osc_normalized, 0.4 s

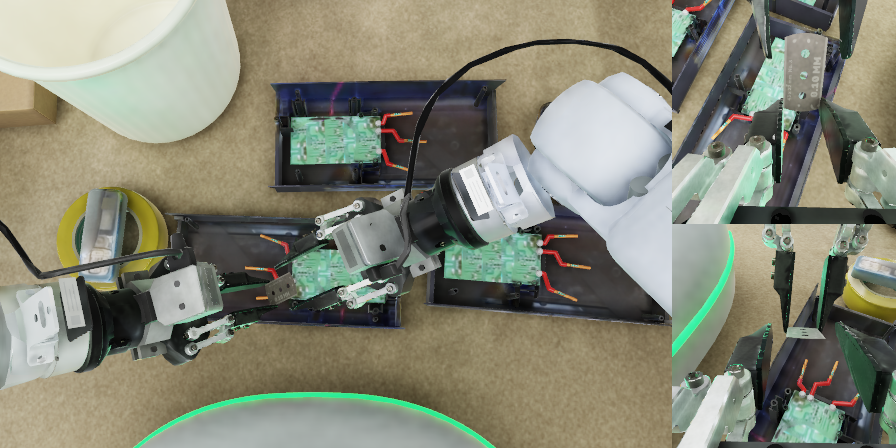R 346 66 159, -30 82 -48, 94 35 1, 39. L 335 98 134, 18 -67 -72, -95 -30 4, 22. Camera 301 1 713, 18 4 -98, 0 -100 -4

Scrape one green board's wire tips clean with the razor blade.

[0.002, -0.001, 0.002, 0.003, -0.002, -0.013, 1.00, 0.000, 0.000, 0.000, 0.000, 0.000, 0.000, 1.00]
